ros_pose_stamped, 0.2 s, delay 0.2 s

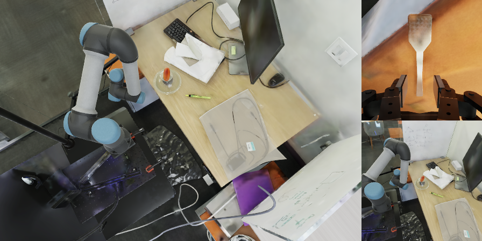R 309 428 -117, 36 38 -85, -72 70 0, 32. Camera 104 -432 1309, 19 24 -95, 79 -61 0
pose: {position: {x: 0.3086, y: 0.4278, z: -0.1172}, orientation: {x: -0.374, y: 0.886, z: 0.109, w: 0.252}}
gripper: {position: 0.0316}

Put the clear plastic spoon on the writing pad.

pose: {position: {x: 0.3125, y: 0.4307, z: -0.1232}, orientation: {x: -0.378, y: 0.884, z: 0.106, w: 0.253}}
